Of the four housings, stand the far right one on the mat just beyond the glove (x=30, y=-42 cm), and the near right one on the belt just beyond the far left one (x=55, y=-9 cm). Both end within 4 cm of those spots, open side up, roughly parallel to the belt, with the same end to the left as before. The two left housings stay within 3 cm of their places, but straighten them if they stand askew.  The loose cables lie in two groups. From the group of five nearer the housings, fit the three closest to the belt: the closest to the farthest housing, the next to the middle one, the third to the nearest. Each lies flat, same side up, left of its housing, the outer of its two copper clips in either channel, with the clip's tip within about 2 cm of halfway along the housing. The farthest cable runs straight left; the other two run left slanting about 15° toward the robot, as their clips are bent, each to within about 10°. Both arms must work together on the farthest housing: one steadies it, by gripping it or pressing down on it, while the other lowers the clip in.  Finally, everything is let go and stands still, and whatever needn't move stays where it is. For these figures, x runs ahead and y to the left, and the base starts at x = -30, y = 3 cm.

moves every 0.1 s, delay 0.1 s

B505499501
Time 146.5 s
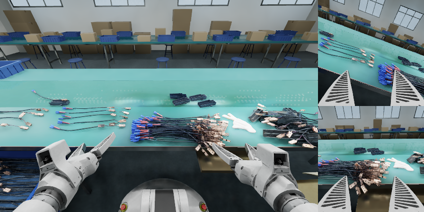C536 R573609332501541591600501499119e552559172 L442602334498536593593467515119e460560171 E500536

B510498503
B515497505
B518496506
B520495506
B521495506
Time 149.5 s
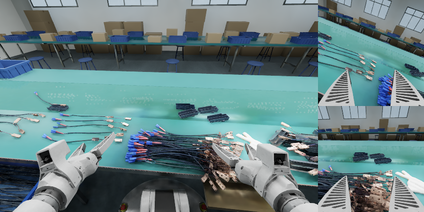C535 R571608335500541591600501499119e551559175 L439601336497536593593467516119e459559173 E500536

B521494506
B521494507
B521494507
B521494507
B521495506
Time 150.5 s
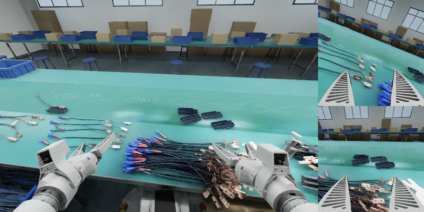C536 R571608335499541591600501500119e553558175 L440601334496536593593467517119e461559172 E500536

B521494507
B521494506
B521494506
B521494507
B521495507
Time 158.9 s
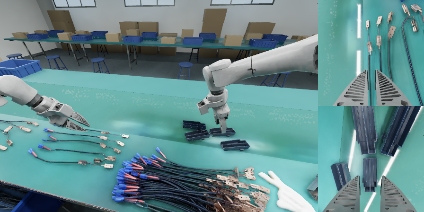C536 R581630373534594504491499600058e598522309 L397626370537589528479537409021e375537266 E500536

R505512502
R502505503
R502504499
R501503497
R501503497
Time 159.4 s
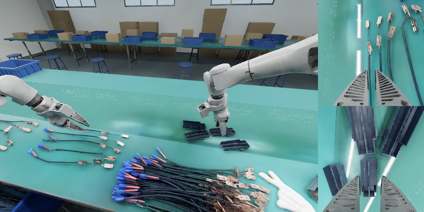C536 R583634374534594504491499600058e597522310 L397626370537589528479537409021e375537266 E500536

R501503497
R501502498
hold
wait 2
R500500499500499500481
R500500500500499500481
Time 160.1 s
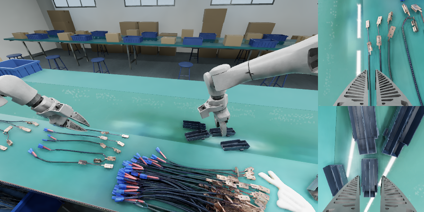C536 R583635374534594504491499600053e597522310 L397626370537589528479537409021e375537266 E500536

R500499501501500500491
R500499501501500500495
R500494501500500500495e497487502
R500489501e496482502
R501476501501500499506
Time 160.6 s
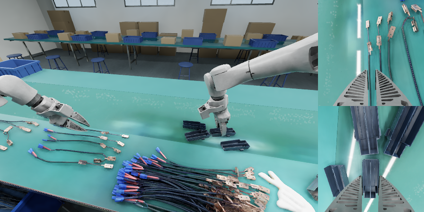C536 R583635372534594503491500600044e598520309 L397626370537589528479537409021e375537266 E500536

R502467502
R512469488501503500500
R522474478500506500500
R532484463500508500500e527478475
R538491455501510500500e531481468
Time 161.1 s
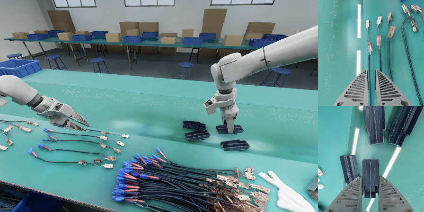C536 R589624365535594502494500600044e603511304 L397626370537589528479537409021e375537266 E500536

R540492455502510500500
R540493455502510501500
R539495455502510501500
R537495457502510500500
R530501466502509500500
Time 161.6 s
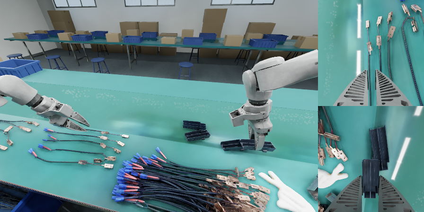C536 R610624339535594495511501599044e618507286 L397626370537589528479537409021e375537266 E500536

R524507474502507501500
R516516485502504500500
R507521495502502500500
R503520498
R502517499
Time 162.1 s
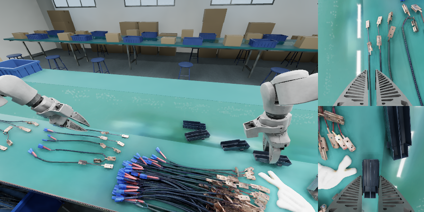C536 R618631329534594494519499598044e624511275 L397626370537589528479537409021e375537266 E500536

R502510501
R501506499
R501502501
hold
R501499502
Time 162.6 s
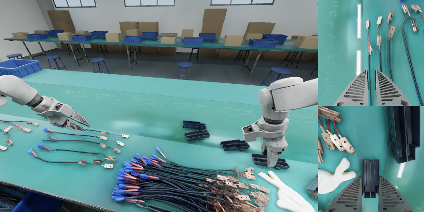C536 R619635329535594494519500598044e624514276 L397626370537589528479537409021e375537266 E500536

R500499502
R500499502
hold
hold
hold
R500499500500500500515 L501501501
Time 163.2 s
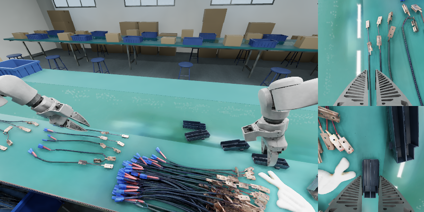C536 R619635329535594494519499598044e624514276 L397626370537589528479537409021e375537266 E500536

R500499500500500500515 L502501502
R498494500500500500511 L503501504500499500500
R496489501 L504501506500498500500
R491480504500499502500 L503502505e499492501
R487473507500498504500 L502501504e499491501
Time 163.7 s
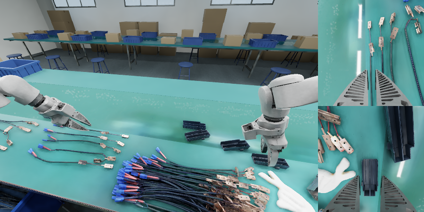C536 R618632330534594494520499598059e624513276 L399627371538588528481537409021e375538266 E500536

R483476519501493509495 L498494505
R481483528501490514495 L499495504
R481491535502488517500
R482496537502487519500
R485499531501487518500
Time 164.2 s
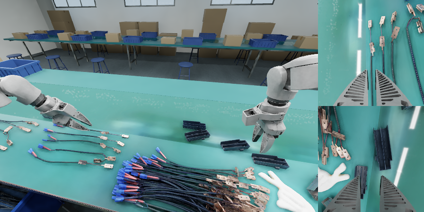C536 R609625341515599499506500600054e625510271 L399626372537589528481537409021e375536267 E500536

R486499528501489516500
R490503516499492511500 Le499494498
R495504507499495506500 Le499494498
R497503501499497503500 L499497502
R498501499
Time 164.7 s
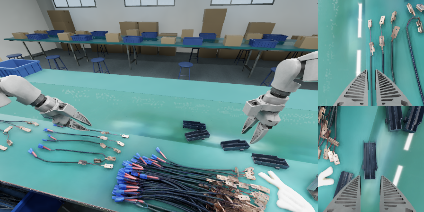C536 R604624352495600502492498600054e625513272 L399626372537589528481537409021e375535268 E500536

L501502498
L500502499
hold
hold
hold
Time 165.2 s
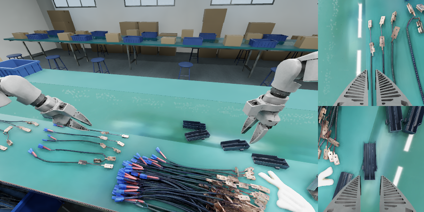C536 R604625352494600501492498600054e625514272 L399626372537589528481537409021e375535267 E500536

hold
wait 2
R500504500 L504502500
R501507499 L507504499
R500514500 L515510498
R500519501500499500500 L521514498500499501500
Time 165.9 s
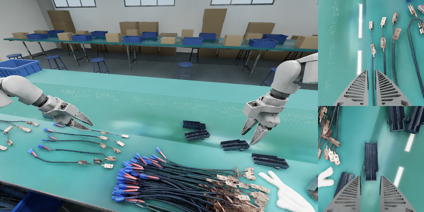C536 R604627351494600501491499600054e625514272 L402627373537588529481538409021e375535267 E500536

R499521500 L519519500
R498520500 L511522501
R498515500 L507518502
R499510500 L504512503
R499504502 L500506503
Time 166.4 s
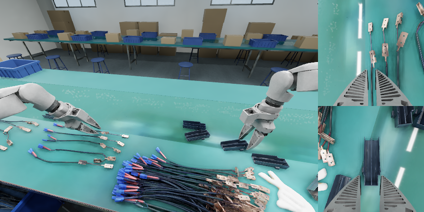C536 R604635351494600500490499600054e625516274 L409634373537588529481538409021e376538268 E500536

R499501502 L499503502
R499499503 L498501501
R499499502 L497502500
R499500502 L497502500
R499500502 L497502500
R499499502 L498501500
hold
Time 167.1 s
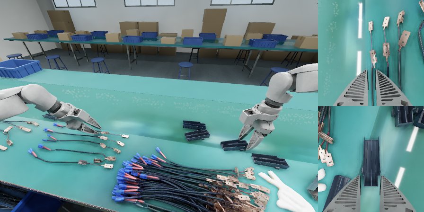C536 R604636351494600500490499600054e625516275 L409635374537588529481538409021e376539268 E500536

hold
hold
hold
R499500500500500500480 L500501499500500500490
R500500500500500500480 L500501498500500500490
R500500500500500500491 L501502499500500500490
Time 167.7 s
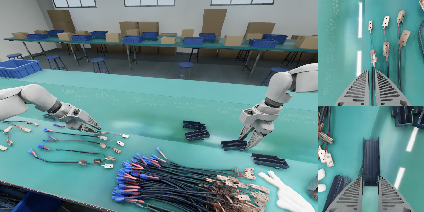C536 R604636351494600500490499600040e625516275 L409635374536589529481537409013e376539268 E500536

L501502500
R500494500 L501497500500500500493
R500489500 L500492500500500500495
R499477502500501499506 L500481500
R498470504 L501472501
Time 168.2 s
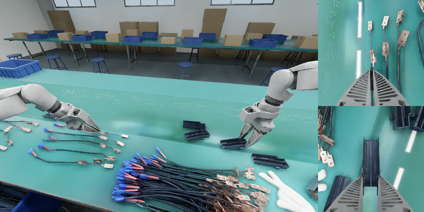C536 R603632352493600501490499600038e624515275 L409634373536589529481537409004e376538268 E500536

R487473518500503500500 L508467504
R476479530500506500500 L514467506
R469492540499508499500 L528474512
R464502545498509498500 L538480516
R462508548498509498500 L550489520
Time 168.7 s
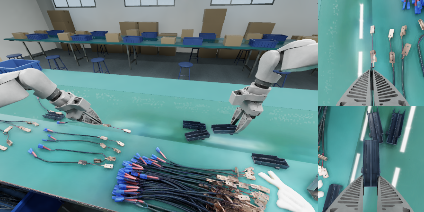C536 R591620367492600502499498600038e618511287 L416621376536589529482537409004e376536269 E500536

R461509547498509498500 L556493523
R460509548499509498500 L561494524
R459509548498509498500 L562493525e516505534
R465514540498508499500 L562493525e519500536
R469519533498506499500 L558487530
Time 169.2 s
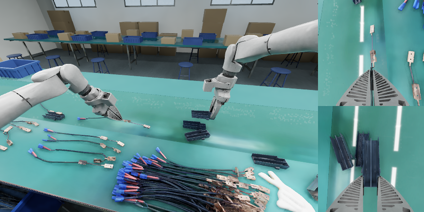C536 R570621393493600503515498599038e596517310 L442622385535590527481535408004e383542283 E500536

R481528518498504499500 L559488529
R486534509 L561493524
R495530501 L561494524e531494538
R498524497 L561494524500501498496e534488537
R500516497 L559487528
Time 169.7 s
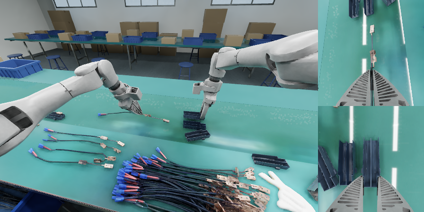C536 R563632401494600502520499598038e579530318 L470621397535589528481536409004e397543300 E500536

R501510499 L561489526
R501505500 L561494524
R502503500 L560495524e549482529
R502501500 L550498519e542481523
R502501500e502496500 L538496517501501499496
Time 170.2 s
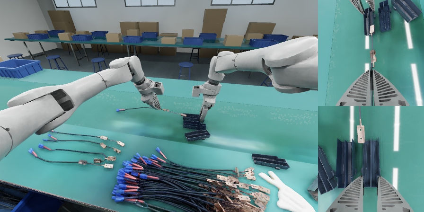C536 R562636401494600502520499598038e578533318 L497621408536589528481536409004e417539315 E500536

R502501500 L522501509
L512504501
R502501500 L504502499
R502501500 L503501499e500495501
R502500500 L502501499e500495501
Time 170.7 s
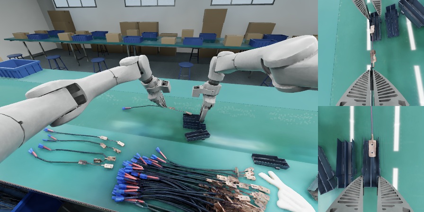C536 R562636401494600502520499598038e578532318 L505621412536589528481537409004e425536318 E500536

L501498501
L501498500
L502499499
hold
hold
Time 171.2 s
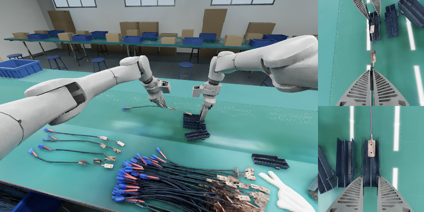C536 R563636401494600502520499598038e578532318 L505621412537589528481537409004e425535318 E500536

hold
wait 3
L500505498500498500496
L500509496500496500496
L498512496500496501496
L497512499
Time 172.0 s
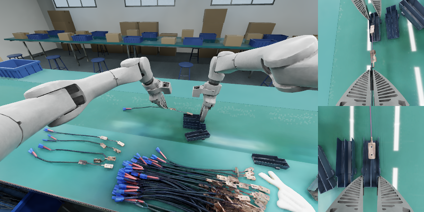C536 R563636401494600502520499598038e578532318 L506623411537588529483537409004e425536318 E500536

L497508502
L498506504e503493502
L499504505e504491503
L499498507
L500499506
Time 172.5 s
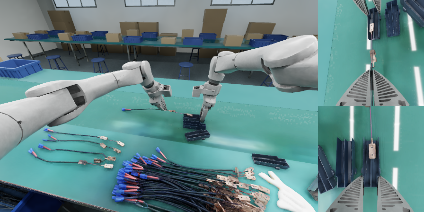C536 R563636401494600502520499598038e578532318 L505626411535589530484537409004e426536319 E500536

L501503504
L500506502
L500508500
L499512498
L499516497
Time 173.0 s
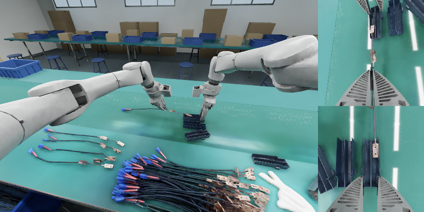C536 R563636401494600502520499598038e578532318 L506628413535588531484538409004e427536319 E500536

L499517498
L499518499
L499512499
L499506499
L499502500
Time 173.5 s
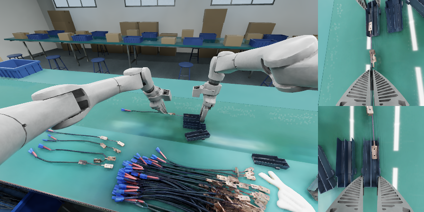C536 R563636401494600502520499598038e578532318 L506634412536588530484537409004e428538319 E500536

L499502500
L499502500
L499502500
L499502500
L498501501
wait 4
R500500500500501500516 L500500500500501500517
R500500500500501500516 L500500500500501500517
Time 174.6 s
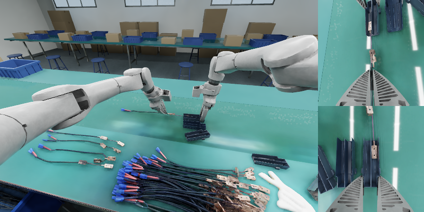C536 R563636401494600502520499598040e578532318 L505634412535589530484537409005e428539318 E500536

R501496500500500500511 L498495498500500500514
R501491500 L496490496
R502482499 L488480492
R503475496 L482472489
R501477490501501501500 L466474485498500500500
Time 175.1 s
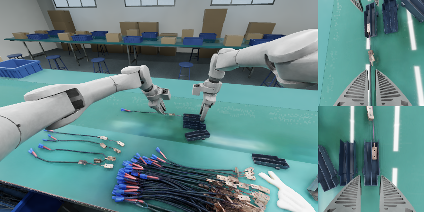C536 R562631401494600502520499598053e581528318 L503629409535589530483538409019e422537317 E500536

R500482485501501502500 L455481480496500501500
R499492478501502503500 L442489477494500501500
R497499474501502504500 L437495474494501501500e458483479
R497504471500501504500 L433499474494501502500e460482477
R498504473501501504500 L432496475494501502500
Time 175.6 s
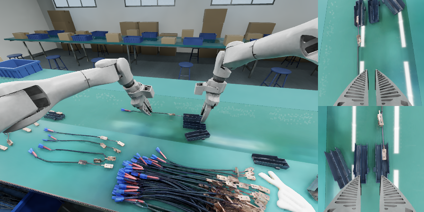C536 R560627391489599503521499598053e593517313 L479624398534592522481529406019e404532309 E500536

R499503480 L433496475494501501500
R500501487 L434497473494501501500
R500500495 L434498472494501501500
R501500498 L435499472493501501500e480484478
R502500499 L434500472493500502500e483483481
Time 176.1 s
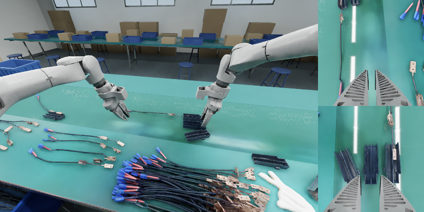C536 R559628384486599504521498598053e600515308 L446623385531594511478518404019e390526298 E500536

R502500500 L434494476495500502500
R502501500 L435493476495501501500
L436497474494501501500
L438490481496500501500
L441485486497500501500
